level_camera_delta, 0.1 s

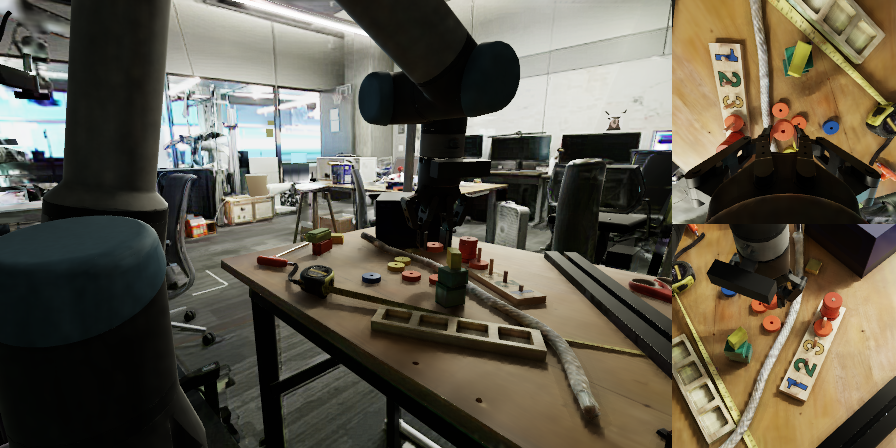R 181 168 626, -2 100 9, -98 0 -20, 33. Camera 250, 0 21 98, 100 2 0

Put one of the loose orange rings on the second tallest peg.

R593482532500500501467
